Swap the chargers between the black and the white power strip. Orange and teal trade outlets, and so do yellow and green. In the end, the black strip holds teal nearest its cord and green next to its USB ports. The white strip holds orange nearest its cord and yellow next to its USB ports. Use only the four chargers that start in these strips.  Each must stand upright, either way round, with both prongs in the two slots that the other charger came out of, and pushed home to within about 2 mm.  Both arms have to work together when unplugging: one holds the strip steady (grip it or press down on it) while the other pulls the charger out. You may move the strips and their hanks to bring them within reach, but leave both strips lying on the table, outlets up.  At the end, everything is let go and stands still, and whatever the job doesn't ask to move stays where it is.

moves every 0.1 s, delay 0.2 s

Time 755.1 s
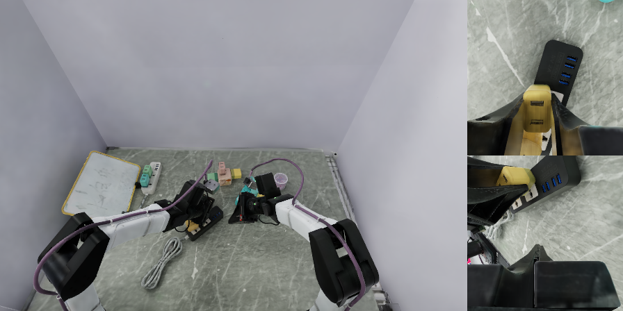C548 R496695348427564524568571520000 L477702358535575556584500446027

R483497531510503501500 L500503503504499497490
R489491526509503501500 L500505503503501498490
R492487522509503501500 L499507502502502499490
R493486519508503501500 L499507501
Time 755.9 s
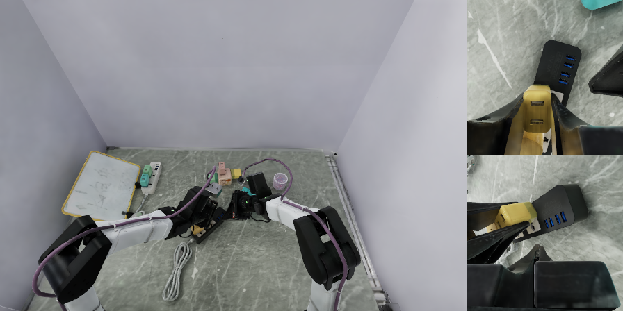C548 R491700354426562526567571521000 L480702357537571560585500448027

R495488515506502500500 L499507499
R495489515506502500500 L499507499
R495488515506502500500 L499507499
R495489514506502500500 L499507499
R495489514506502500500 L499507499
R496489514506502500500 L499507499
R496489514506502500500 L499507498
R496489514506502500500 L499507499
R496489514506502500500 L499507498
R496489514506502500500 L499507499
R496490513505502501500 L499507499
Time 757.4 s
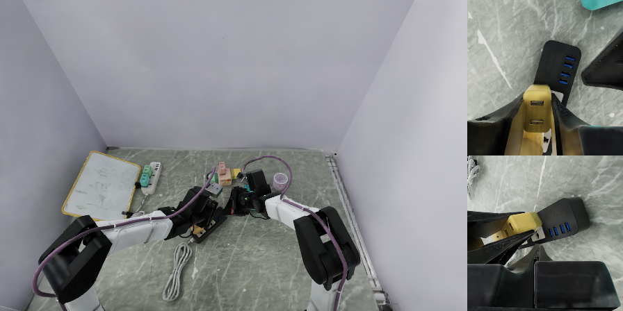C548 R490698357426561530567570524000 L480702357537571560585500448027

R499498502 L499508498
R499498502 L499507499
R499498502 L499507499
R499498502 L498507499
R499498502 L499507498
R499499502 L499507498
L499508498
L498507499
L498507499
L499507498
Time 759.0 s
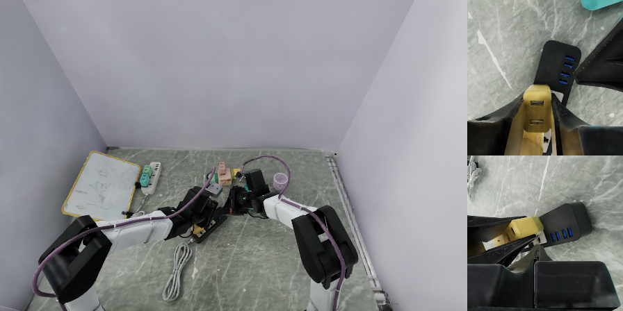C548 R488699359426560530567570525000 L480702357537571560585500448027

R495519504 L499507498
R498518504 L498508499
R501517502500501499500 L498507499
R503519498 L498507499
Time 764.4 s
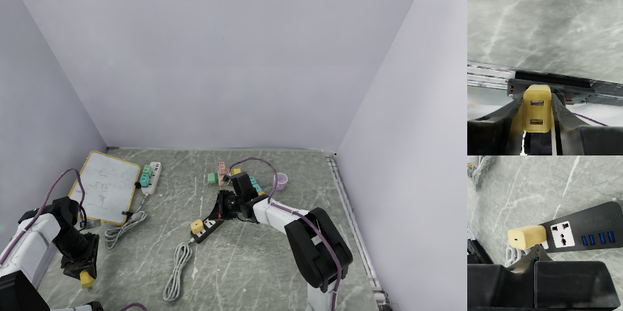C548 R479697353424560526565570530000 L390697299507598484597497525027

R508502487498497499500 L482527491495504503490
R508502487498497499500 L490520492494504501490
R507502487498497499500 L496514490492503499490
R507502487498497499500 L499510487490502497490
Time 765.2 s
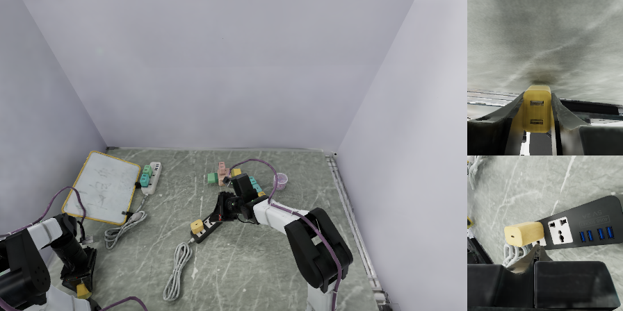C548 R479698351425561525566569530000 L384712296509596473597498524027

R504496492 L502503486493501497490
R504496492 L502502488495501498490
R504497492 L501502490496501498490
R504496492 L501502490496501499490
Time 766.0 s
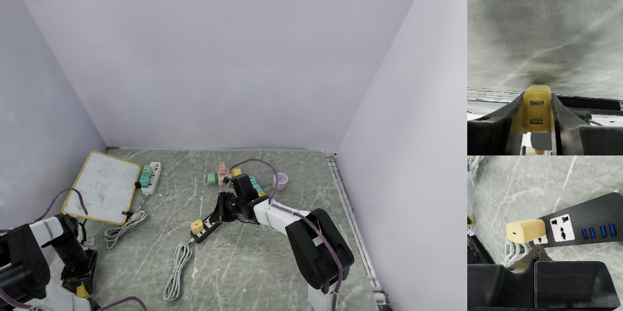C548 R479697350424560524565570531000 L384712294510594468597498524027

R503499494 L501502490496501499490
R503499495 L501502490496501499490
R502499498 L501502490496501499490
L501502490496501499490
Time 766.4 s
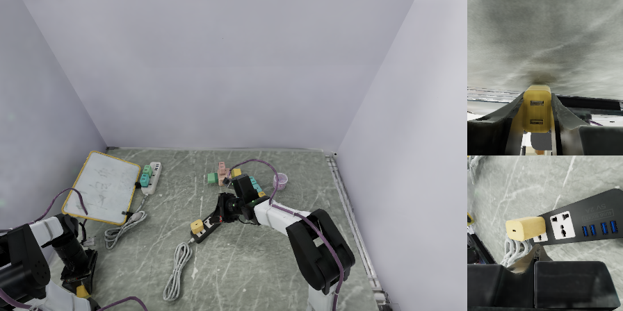C548 R480697349424561523565570531000 L384712294510594468597498524027

L501502490496501499490
L501502490496501499490
L501501493497500499523
L500501497499500500523
L502495496498500499522
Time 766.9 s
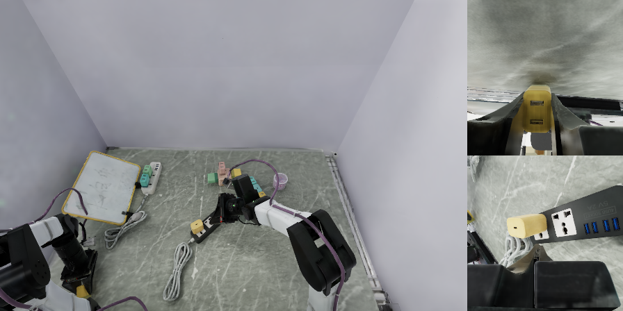C548 R480697349424561522564570531000 L384712294510594468597498524027

L505486493497500498500
L506468491495500497500
L506451490495500497500
L510435495498502497500
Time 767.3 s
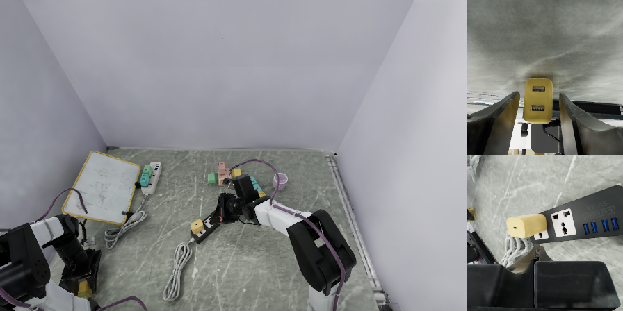C548 R480697349424561523565570531000 L384713294510594468597498524048

L516427498501505497500
L536428504506511493500
L553431509510517490500
L566439515515521487500
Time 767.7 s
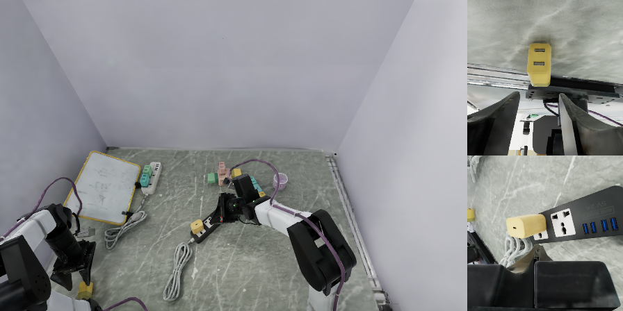C548 R480697349424561523565570531000 L384699298508596474598498520048

L571445519518522486500
L571461532524522487500
L571475546530522487500
L570488548531522487500
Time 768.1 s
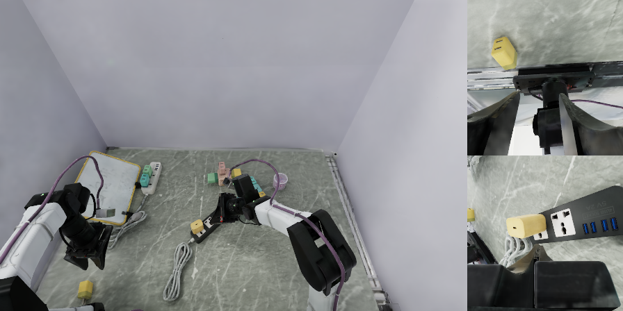C548 R480697349424561523565570531000 L404681308512599494598487488048

L570495550531522486500
L570498548531523486500
L570500546531524486500
L570499548532524486500
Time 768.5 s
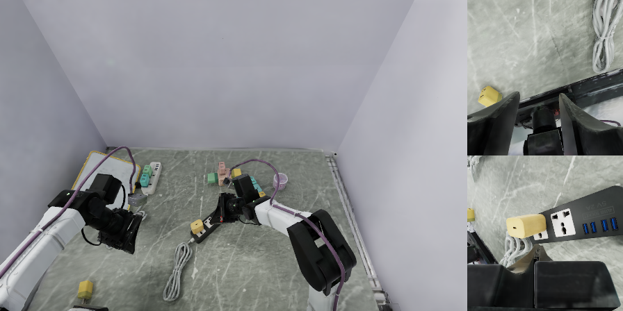C548 R480697349424561523565570531000 L426680320525596514589483458048

L570496551534525486500
L570495552534526486500
L570496553534526487500
L563501549529522488500
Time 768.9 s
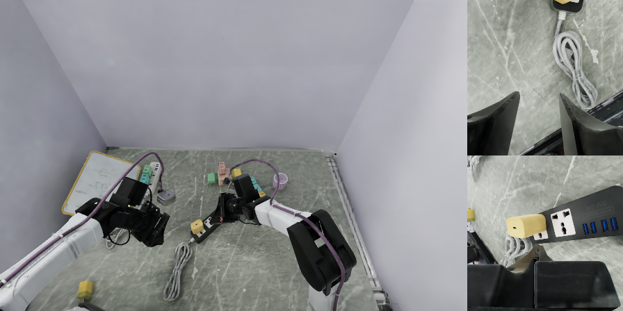C548 R480697349424561523565570531000 L444683329540587528575486436048

L556503544525518490500
L544506538519512492500
L536509531514507494500
L526506523510504495500
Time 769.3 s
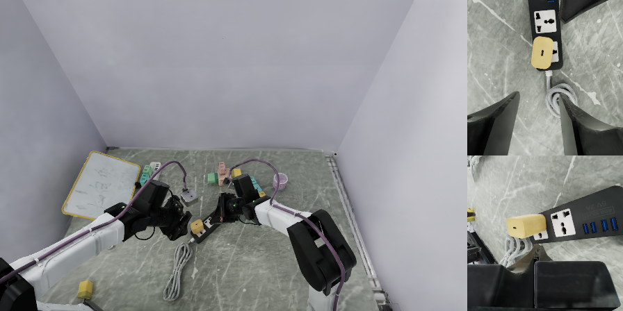C548 R480697349424561523565570531000 L463689341555575536558496419048

L519503517508503496500
L509499509505502498500
L503499503502501500500
L501498500
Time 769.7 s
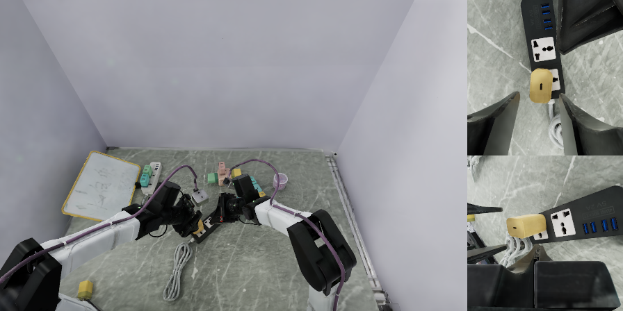C548 R480697349424561523565570531000 L469693345558572538556498417048

L501498500
L501498500
L501498500
L501498500
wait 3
L500498501
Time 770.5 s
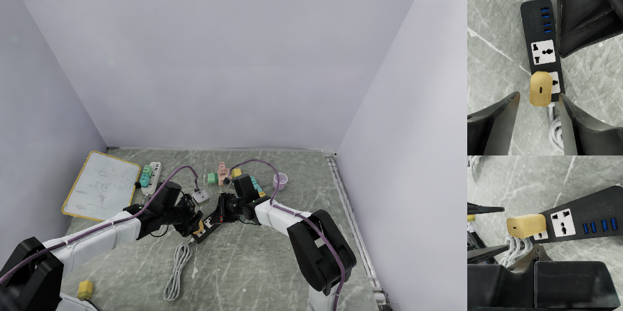C548 R480697349424561523565570531000 L469693345558572537555498417048

L500498501
L500498501
L500498502
L500498502
L500498502
L500498502
L500498502
L500498502
L500498501
L500498501
L501498501
L501498501
L501498501
L501498501
L501497501
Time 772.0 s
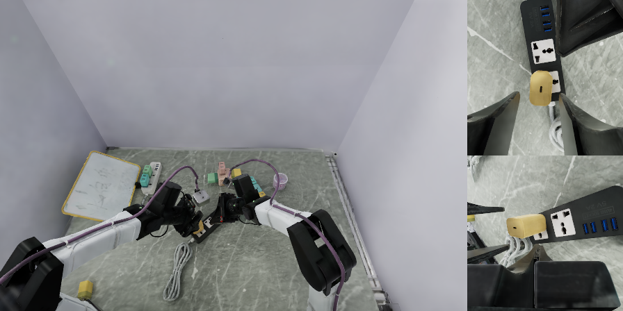C548 R480697349424561523565570531000 L469693345558573537555499417048

L501498501
R498502501 L502500501500501499500
R496504502 L503503502
R491510505 L506510503500503499500
R487515507 L509516504500505499500
R485517509 L510519505501505499500
R485516509 L511519504501506498500
R487514508503501502500 L509516502502505497500
R489514507504501502500 L507515500501504497500
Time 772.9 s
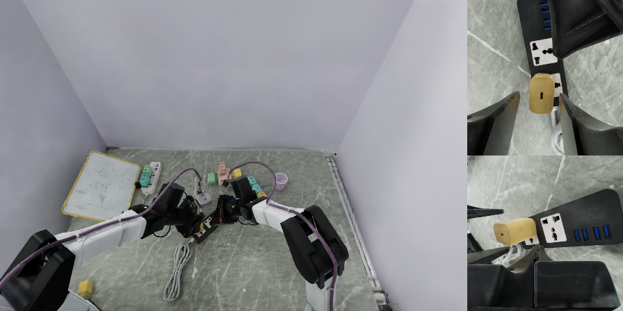C548 R479703350425562521566570529000 L470698346557574535553499415048

R492514506503502501500 L504513497501503497500
R495516502501502500500 L504511497500502497500
R502523496498503495500 L504508497500502497500
R509532489494503491500 L504506497500502497500
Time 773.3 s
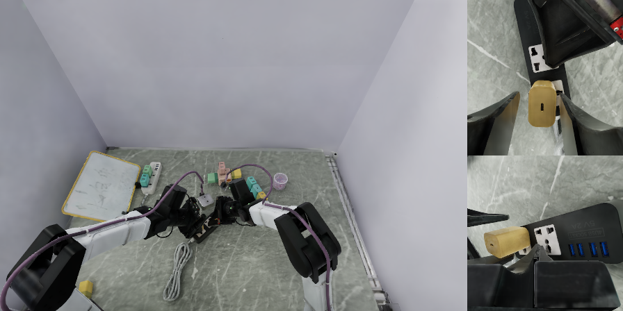C548 R477706352423560522564570532000 L471702347558573535552500414048

R516542482490504487500 L503505496499502498500
R523551475487504483500 L502505495499502498500
R529559469484505479500 L502505494499502498500
R535567463481505475500 L502505494499502498500
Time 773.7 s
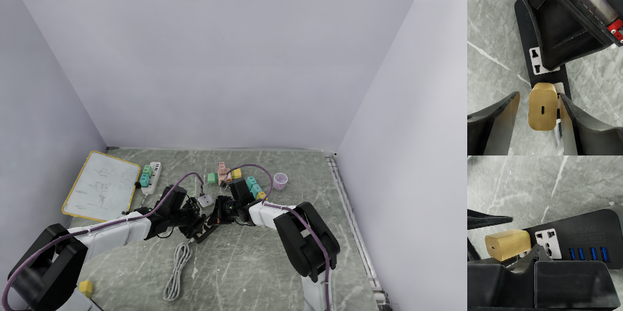C548 R477706352423560522564570532000 L471702348559572536552501414048

R537569462480505474500 L502505494498502498500
R540572460480506473500 L502505495498502498500
R539571460480505473500 L502505495499502498500
R539571460480505473500 L502505495499502498500
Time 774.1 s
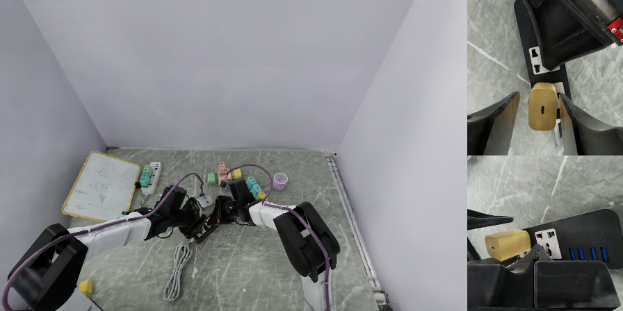C548 R477706352423560522564570532000 L472702348559572536552501414048

R539571460480505473500 L502505495499502498500
R539571460480505473500 L502505495498502498500
R539571460480505473500 L502505495498502498500
R539571460480505473500 L502505494498502498500
R539571460480506473500 L501505495
R539571460480505473500 L501505495
R539571460480505473500 L501505495
R539571460480505473500 L501505495
R539571460480505473500 L501505495
R539571460480505473500 L501505495
R539571460480505473500 L500504497
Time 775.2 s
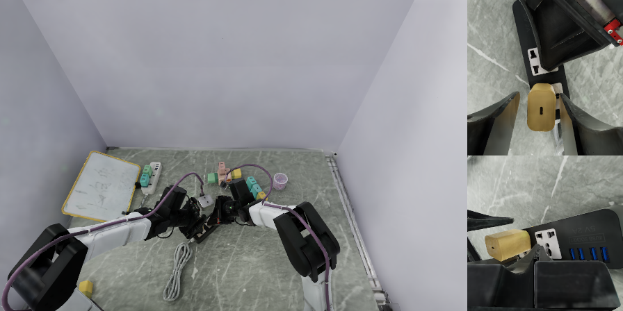C548 R477706352423560522564570532000 L472702347560572535551500414048

R539571460480505473500 L500502499
R539571460480506473500
R539571460480505473500
R539571460480505473500
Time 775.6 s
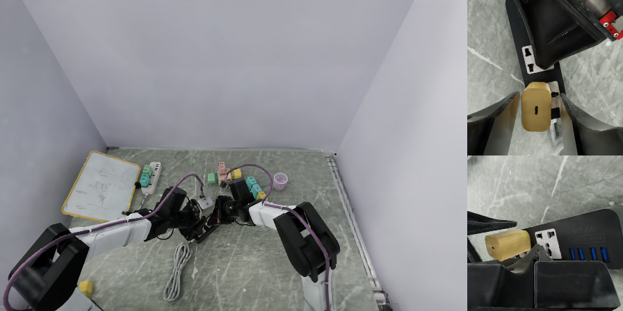C548 R477706352423560522564570532000 L472703346561572534550498413048

R539571460480506473500
R539571460480505473500 L500501500500500500460
R539571460480505473500 L500501500500500500460
R539571460480506473500 L500500500500500500463
R539571460480506473500 L500500500500500500474
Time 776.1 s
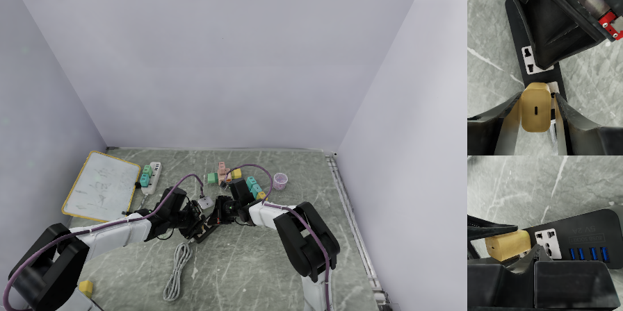C548 R477706352423560522564570532000 L472703346561572534550499413033

R539571460480505473500 L500500500500500500474
R539571460480505473500 L500500500500500500474
R539571460480505473500
R539571460480505473500
R539571460480505473500 L500499501
R539571460480506473500 L501497501501499499490
R539571460480505473500 L503491505502496498490
R539571460480505473500 L505486508504494496490
R539571460480505473500 L508478513507491494490
R539571460480505473500 L510471517509488492490
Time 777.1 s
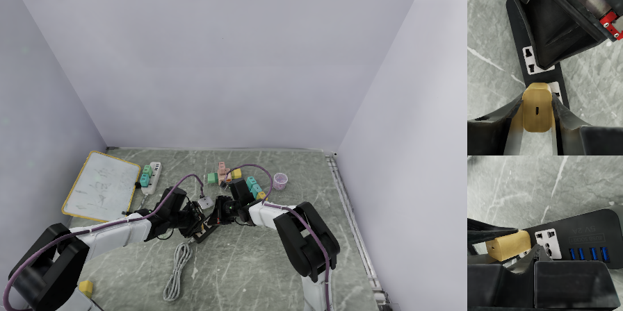C548 R477706352423560522564570532000 L472703346561572534550499414028

R539571460480505473500 L513463521512487491490
R539571460480505473500 L516456525514486489490
R539571460480505473500 L517448527516488488490
R539571460480505473500 L518440528517489487490
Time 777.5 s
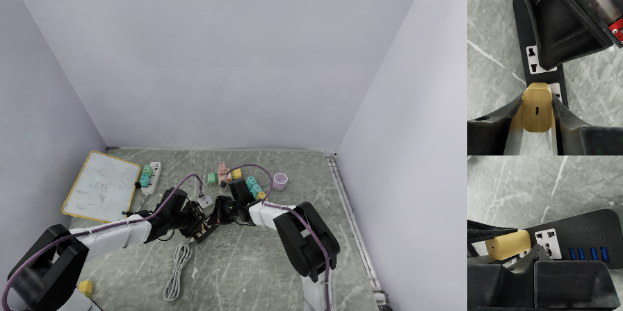C548 R477706352423560522564570532000 L472703347558572538557498418028

R539571460480505473500 L518431528517492487490
R539571460480505473500 L518423528518494487490
R539571460480505473500 L513416523516495488490
R539571460480505473500 L507411520514494489490
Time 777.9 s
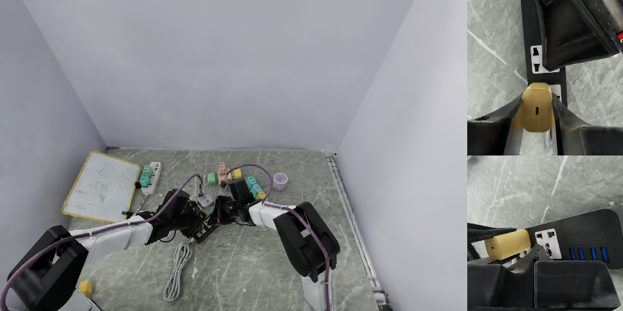C548 R477706352423560522564570532000 L472703347554573542563498422028

R537568462481505474500 L487415505507488492490
R535564464482505476500 L464442485494483499490
R524546474487504482500 L437477461478478508490
R513528484492503489500 L421494450469473513490
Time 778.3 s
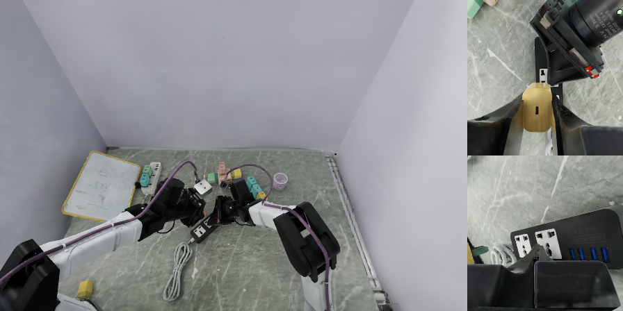C548 R477706352423560522564570532000 L474683350559563551565500424028

R509505490496502494500 L414497445466471515490
R504483497500501499500 L413494440465470515490
R505469502 L413492437464471515490
R503455509501501500500 L414492434464471515490
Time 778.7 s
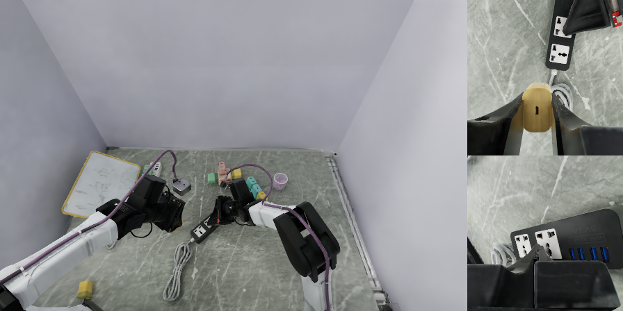C548 R477706352423560522564570531000 L451680337539582541582489444028

R493448526503501501500 L415492431464472515490
R486448539504501501500 L416492428464474516490
R481456545 L418495429466477515490
R479472545 L420498431468480514490
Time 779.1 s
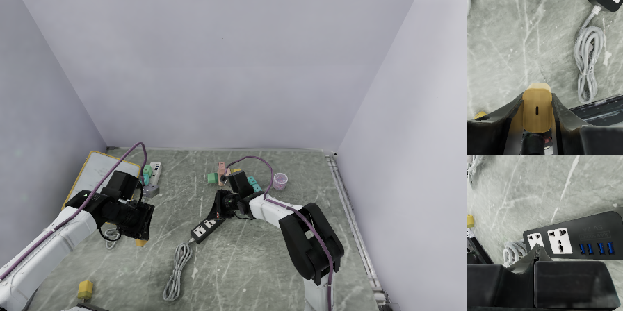C548 R475693358423559524564570532000 L425680324519596520596487475028

R482490539494500496500 L422509437473486512490
R485496535492500495500 L425521440475490510490
R490497525493500496500 L427532443477494508490
R493495517495500497500 L428536449479497507490
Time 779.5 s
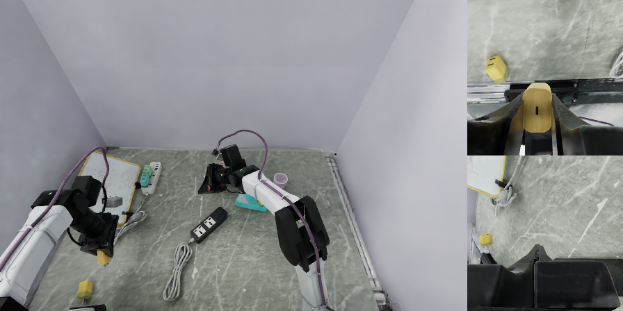C548 R467682375422558526563570534000 L401683310507600500600493502028

R499500504495500497500 L429537456482499507490
R501503499496500498500 L429537462484500508490
R502506496496500498500 L440535470487501507490
R502506497497500499500 L451533475488502507490
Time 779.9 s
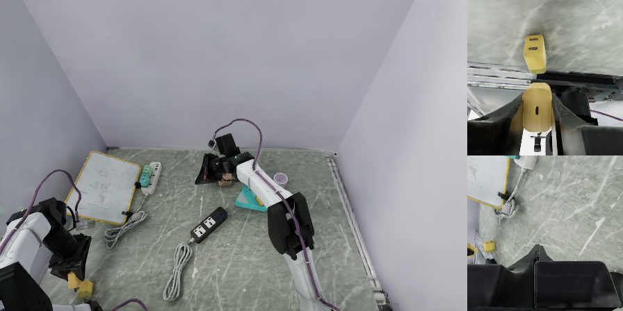C548 R465680381423559525564570532000 L382694299505599485599497513028

R501505499 L471527482490504504490
R500504500 L484522485492504502490
R500504500 L495515486491504500490
R500504500 L499510485490502498490
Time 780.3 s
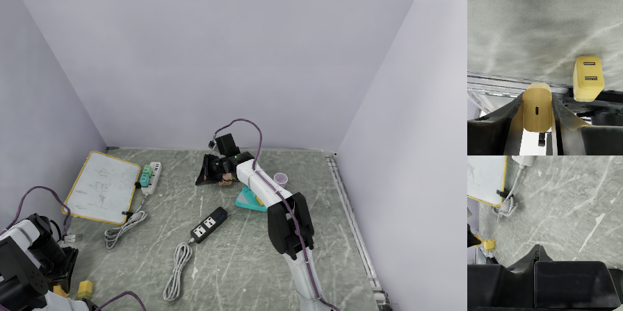C548 R466680380424560524565570531000 L369708294502597477599501513028

R500504500 L502507483489502496490
R500504500 L504505482488501495490
R500503500 L504502482489501496490
R500504500 L505502483490501496490
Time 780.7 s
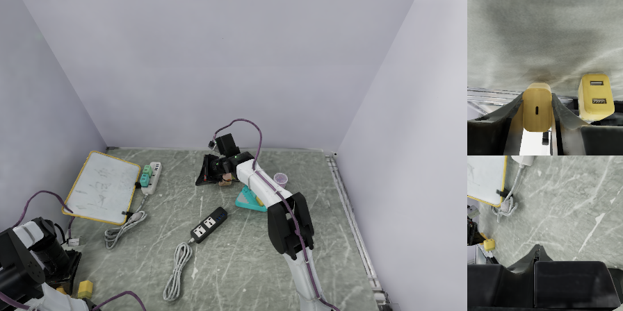C548 R466681380424560524565570531000 L369712293503596473599500512028

R500503500 L505501485491500496490
R500504500 L505501486492500496490
R500504500 L505500488493500497490
R500504500 L505500489494500497490
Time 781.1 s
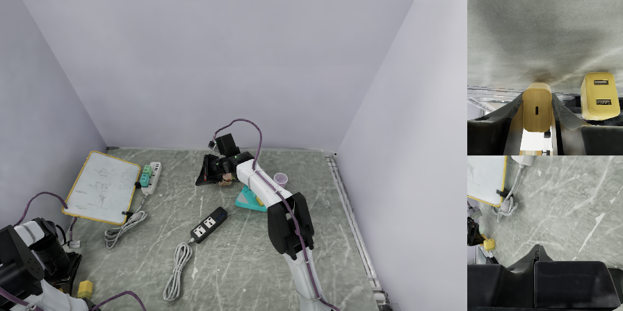C548 R466681380424560524565570531000 L369712292504595469599499511028

R500504500 L504500489495500497490
R500503500 L504500489495500497490
R500503500 L504500489495500497490
R500503500 L504500490495500497490
L504500490495500498490
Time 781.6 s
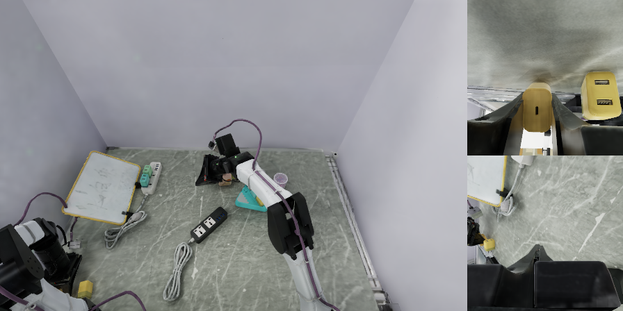C548 R466681380424560524565570531000 L369712291504595468599499511028

L504500490495500498490
L504500489495500498490
L502501494497500499522
L500501498499500500522
L501496498499500500521
L503488496
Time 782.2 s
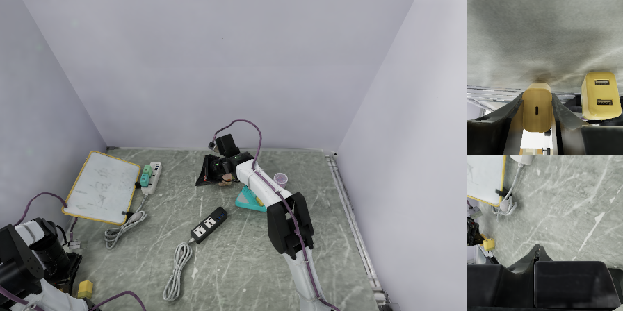C548 R466681380424560523565570531000 L368713292503595470599500511047

L507468490495500497500
L510450487494500496500
L516434491496500496500
L524426495498501497500
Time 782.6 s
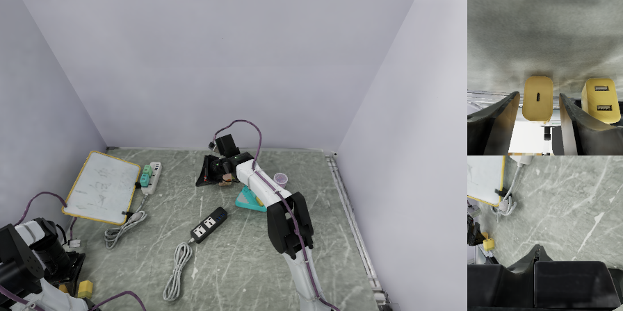C548 R466682380424561523565570530000 L368712293504595470599499511048

L546432501502501497500
L566439506504501497500
L581447511508499497500
L585451514510497498500
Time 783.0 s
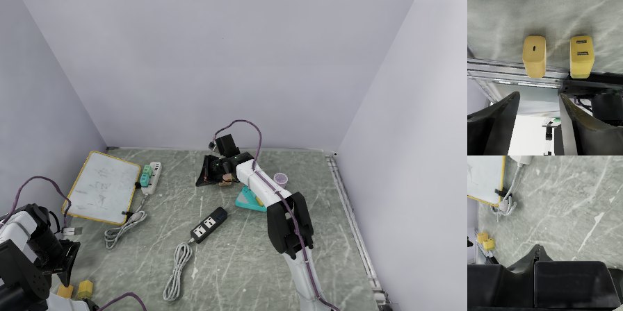C548 R466682380424561523565570530000 L373695297501597478600500507048

L577457526514494499500
L569463536517492499500
L547475558521490499500
L530484576526490500500
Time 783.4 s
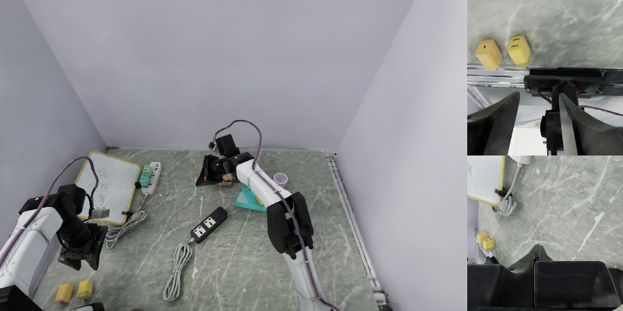C548 R466682380424561523565570530000 L400681309501600497600499498048

L513492591527492501500
L505495599528494502500
L502495602529497503500
L501492603531498503500
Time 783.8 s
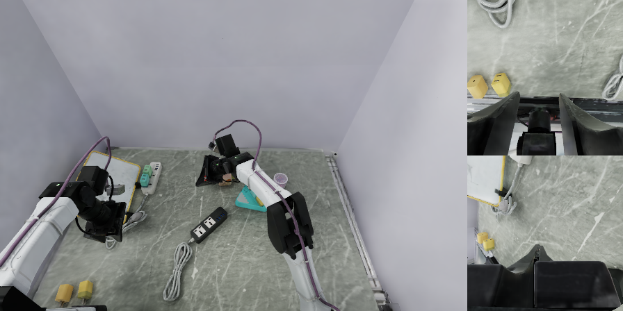C548 R466682380424561523565570530000 L408679328503598517600497501048

L500490604532499503500
L499488606533499504500
L499487607533499504500
L499486607533500504500
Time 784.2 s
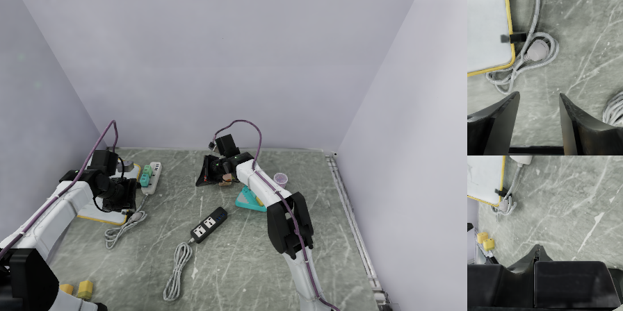C548 R466682380424561523565570530000 L410682356504591541600496499048

L498488596529500504500
L497491585526499504500
L497496565519499504500
L496501551514499504500
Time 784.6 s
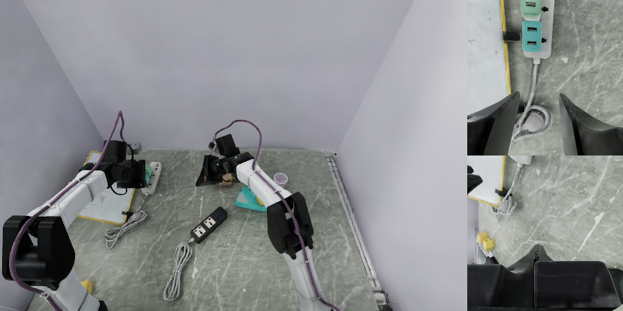C548 R466682380424561523565570531000 L412686387505578563600496497048

L496498537510498503500
L496496529508498503500
L496492516505498503500
L496491507502498503500
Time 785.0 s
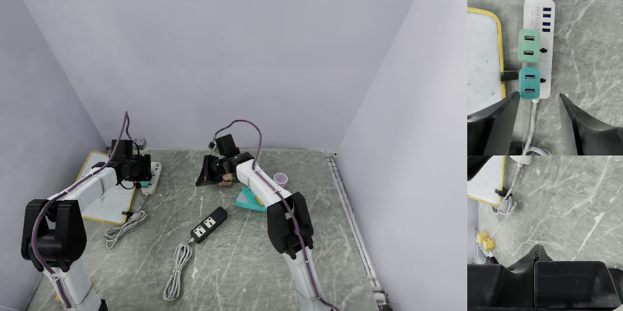C548 R466682380424561523565570531000 L412691396505574568600496496048

L497490504502498503500
L496490504502498503500
L496490504502498503500
L496490504502498503500
L497490504502498503500
L497490504502498503500
L497490504502498503500
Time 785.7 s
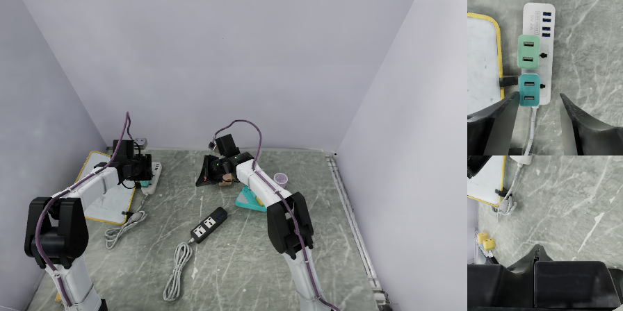C548 R466682380424561523565570531000 L412692398505573568600497497048

L498490504502498502500
L498490504502499502500
L498490504
L498490504
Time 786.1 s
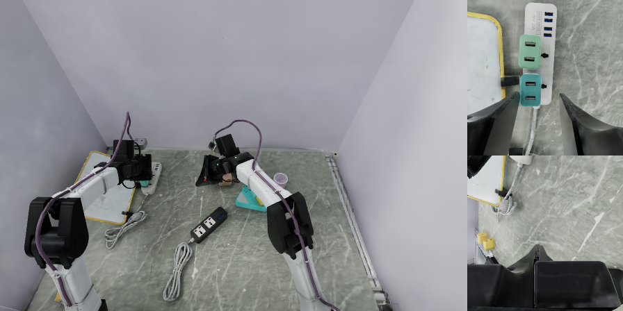C548 R466682380424561523565570531000 L412692398504573568600497497048

L498490504
L498490504
L498491503
L499495501
L499498499
L499498498
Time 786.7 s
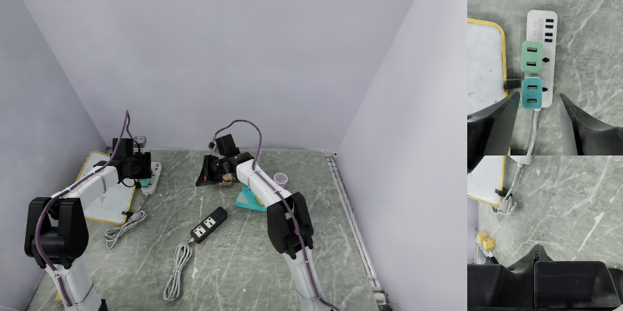C548 R466682380424561523565570531000 L412690399503572570600498497048

L499498498
L500498499
L500498499
L500498498
L500498499
L500498499
L500498498
L499498499
L499496501
L499493503
L497492512499501501500
L495494520499503501500
L493502527498504501500
L491510528496505500500
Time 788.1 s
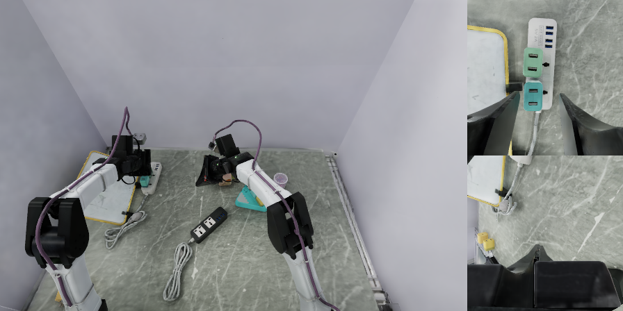C548 R466682380424561523565570531000 L412686402503570571600499497048

L493517520495505500500
L492520513496504499500
L493518502496503499500
L496514499497502499500
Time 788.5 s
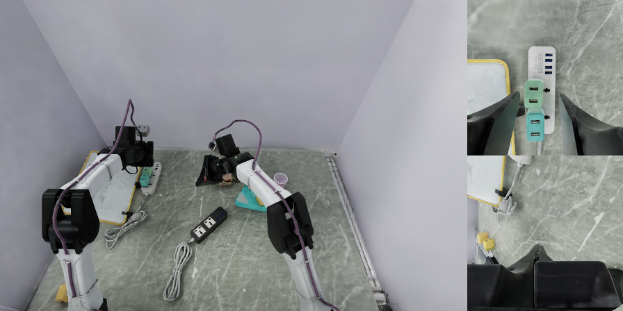C548 R466682380424561523565570531000 L411688413505571571600501492048

L497507499
L497504500
L497504499
L497504499
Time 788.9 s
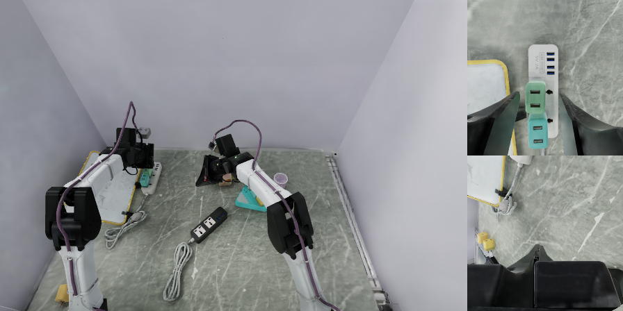C548 R466682380424561523565570531000 L411691413506572569600501490048

L497504499
L497504499
L497504499
L496504500
L496504499
L498503500
hold
